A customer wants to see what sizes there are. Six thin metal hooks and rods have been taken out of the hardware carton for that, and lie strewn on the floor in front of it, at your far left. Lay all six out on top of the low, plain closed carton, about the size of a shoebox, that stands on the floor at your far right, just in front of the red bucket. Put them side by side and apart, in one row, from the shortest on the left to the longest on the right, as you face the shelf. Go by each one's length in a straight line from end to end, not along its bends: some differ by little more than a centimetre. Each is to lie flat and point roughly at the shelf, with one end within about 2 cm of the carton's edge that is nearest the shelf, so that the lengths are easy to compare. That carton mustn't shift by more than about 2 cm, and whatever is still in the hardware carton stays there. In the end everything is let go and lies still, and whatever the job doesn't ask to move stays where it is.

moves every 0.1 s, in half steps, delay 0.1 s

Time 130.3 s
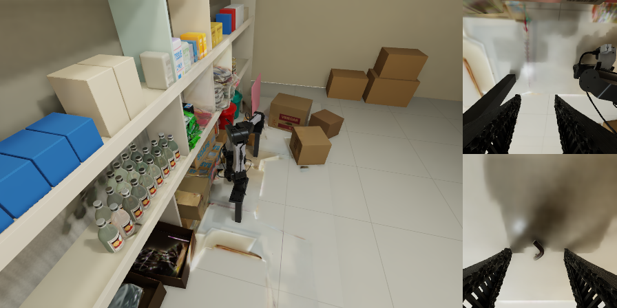C539 R517840572501600500526499597082 L497779521500600498525502597053

hold
hold
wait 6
R499498496498500501489
R499498496498500501489
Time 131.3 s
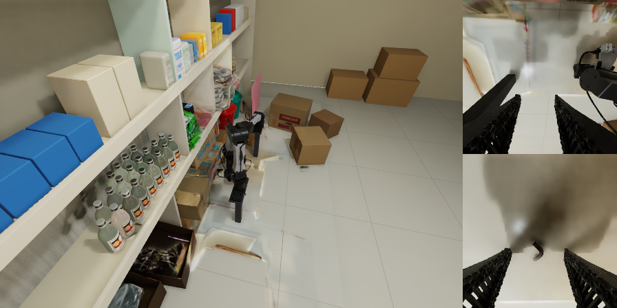C539 R516840573501600500527499596078 L497779521500600498525502597053

R499500498498500501493
hold
hold
hold
R499498498498500501460
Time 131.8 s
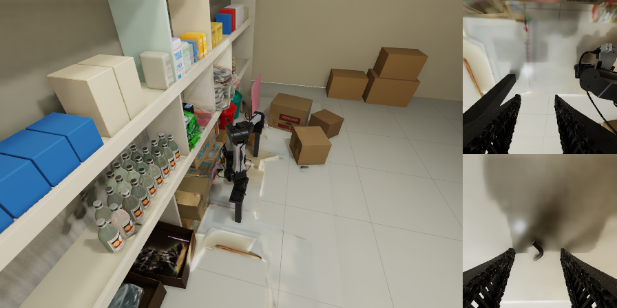C539 R516840573501600500527499596072 L497779521500600498525502597053

R499500498498500501460
R499500498500500500460
R500500500500500500468
R500500500500500500477
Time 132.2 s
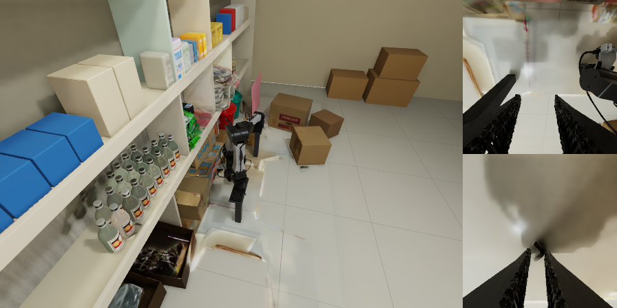C539 R516840572501600500527500596020 L497779521500600498525502597053

R500500500500500500484
R500500500500500500484
R500500500500500500484
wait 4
R486470473493500504490
R474440447486500508490
R475418451486500508490
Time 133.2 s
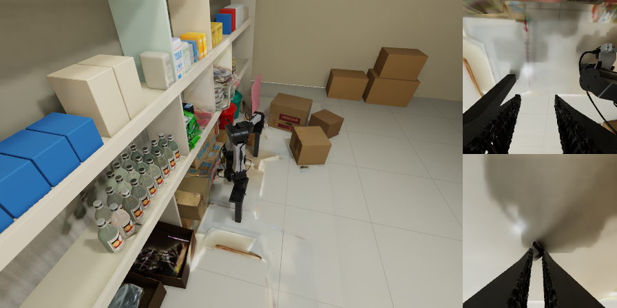C539 R516840572501600500527500596017 L497779521500600498525502597053

R477398457485500506490
R489388505491500505490
R502394558496500501490
R514410619502500499490
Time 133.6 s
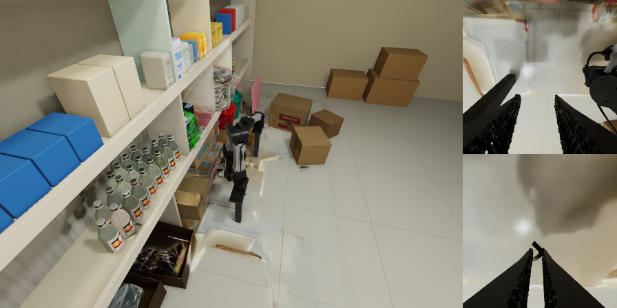C539 R516828573500600497527503596017 L497779521500600498525502597053

R514426642502498499490
R513428644
R508426633493492504490
R499420619488490508490
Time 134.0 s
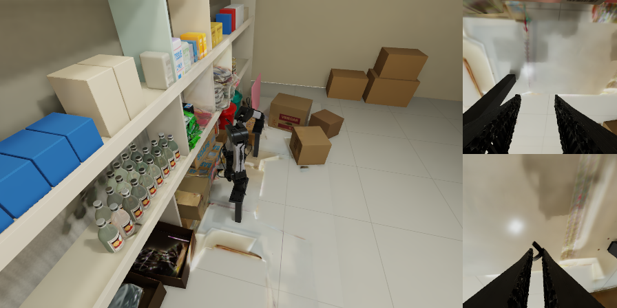C539 R523816606505600506532493595017 L497779521500600498525502597053

R490418609486488510490
R489420612486486510490
R491422619488484510490
R491428628490484509490
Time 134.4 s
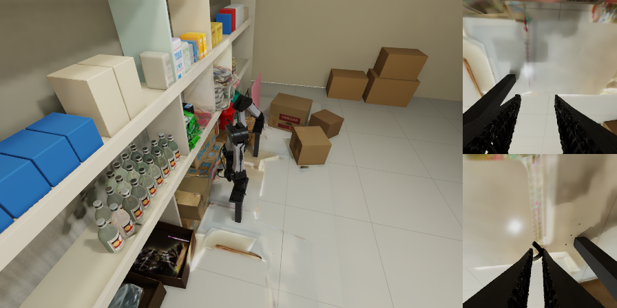C539 R524804629504600503534496594017 L497779521500600498525502597053

R496432637492480509490
R498442644494478508490
R501448648496472507490
R510466655499468502490
